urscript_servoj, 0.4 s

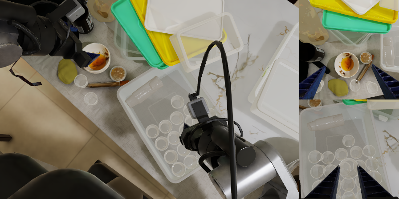R joints -38 -48 37 -128 -54 78 -81, 337 -61 112, 28 45 -85, 86 -52 0, 40. L joints -3 38 25 -138 53 101 86, 345 312 178, 55 -16 -82, -27 -96 1, 103. Camera 186 -15 821, 19 13 -97, 57 -82 0
servoj([-0.6651, -0.8442, 0.6531, -2.2390, -0.9341, 1.3699, -1.4223]) # right
rq_move(156) # right
servoj([-0.0494, 0.6604, 0.4415, -2.4153, 0.9259, 1.7553, 1.5038]) # left
rq_move(0) # left

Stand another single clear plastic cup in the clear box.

servoj([-0.8024, -0.6784, 0.7165, -2.0757, -0.8806, 1.4128, -1.3940]) # right
rq_move(162) # right
